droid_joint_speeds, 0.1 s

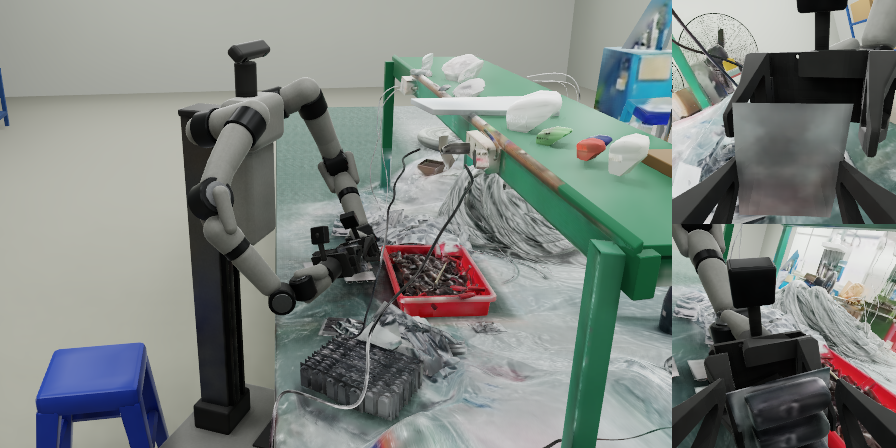R joints -16 61 -57 -83 46 -71 -56, 331 -131 156, 10 99 11, 94 -13 31, 70. L joints -17 29 -63 -84 3 -42 -16, 344 -121 129, 15 -99 8, -92 -17 -36, 59. Camera 900 -1702 840, -34 88 -34, 93 36 0

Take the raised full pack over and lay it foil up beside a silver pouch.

[0.02, 0.07, 0.04, 0.09, 0.29, -0.08, -0.36, 0.22, -0.02, 0.08, -0.02, -0.02, -0.01, -0.06, -0.03, 0.40]
